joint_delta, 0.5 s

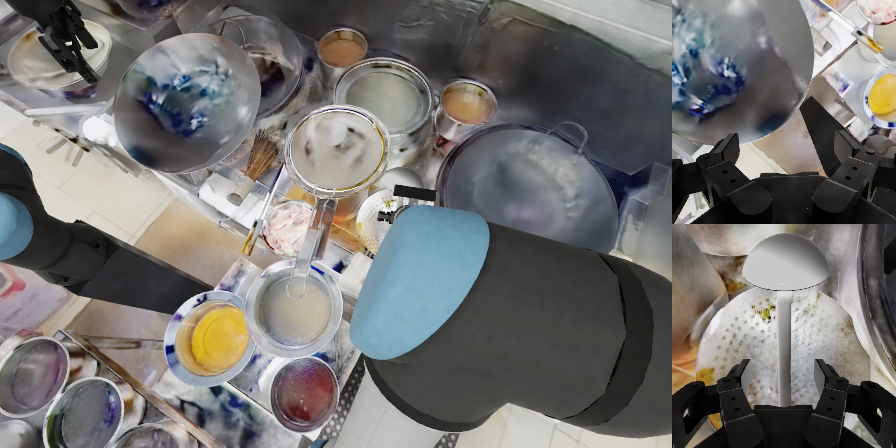R joints -168 -53 127 -189 -86 -8, 513 -185 143, 41 16 -90, 35 -94 0, 57. L joints -205 -116 115 -90 -90 17, 337 443 499, 1 0 -100, -66 -75 -1, 85. Camera 140 -200 929, 32 19 -93, 51 -86 0

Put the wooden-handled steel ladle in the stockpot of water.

R500555476468500497481
